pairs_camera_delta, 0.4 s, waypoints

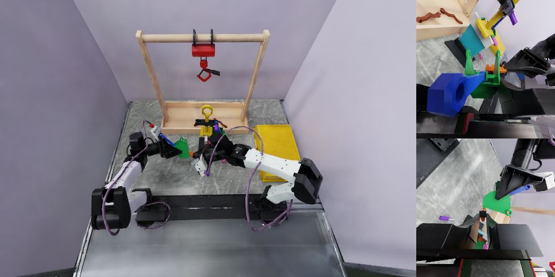R -60 86 841, -85 25 46, -41 -86 -29, 17. L -158 56 886, 90 -25 36, 40 12 -91, 70. Camera 968, 0 -53 -85

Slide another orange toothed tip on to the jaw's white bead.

R: position x=-8 y=-2 z=+16 rotation rx=+0.6 ry=-0.8 rz=-0.6 grip=-17 | L: position x=+0 y=+0 z=+0 rotation rx=+0.0 ry=-0.1 rz=-0.1 grip=-42
